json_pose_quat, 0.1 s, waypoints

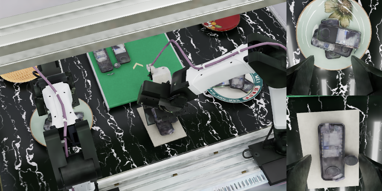R 218 2 39, 57 -3 -82, -1 -100 3, 78. L 292 308 127, 56 1 -83, 1 -100 0, 64. Camera -522 323 1198, 57 -20 -80, -33 -94 0
{"right": {"position": [0.218, 0.002, 0.039], "rotation": [0.015, 0.954, -0.001, 0.301], "gripper": 0.078}, "left": {"position": [0.292, 0.308, 0.127], "rotation": [0.002, -0.957, -0.002, -0.291], "gripper": 0.064}}

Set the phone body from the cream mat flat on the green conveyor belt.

{"right": {"position": [0.217, 0.004, 0.026], "rotation": [0.007, 0.953, -0.001, 0.302]}, "left": {"rotation": [0.003, -0.957, -0.004, -0.290]}}
